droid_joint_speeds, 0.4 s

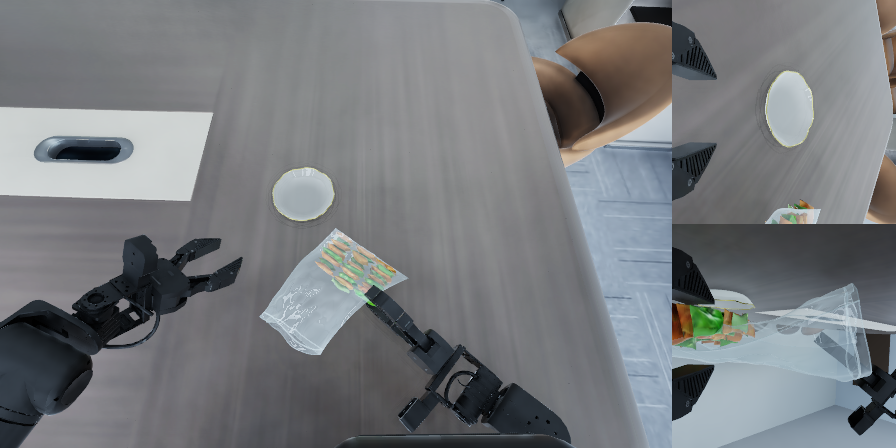R joints 36 -28 15 -124 84 -16 -10, 315 -17 100, 72 69 0, -3 4 100, 58. L joints 47 64 32 -129 53 27 -19, 409 276 99, 62 -52 -59, -64 -77 0, 60. Camera 161 54 756, 43 -1 -90, -2 -100 0

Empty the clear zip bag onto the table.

[-0.03, 0.02, 0.04, 0.03, 0.27, 0.08, -0.09, 0.84, 0.00, 0.00, 0.00, 0.00, 0.00, 0.00, 0.00, 0.44]
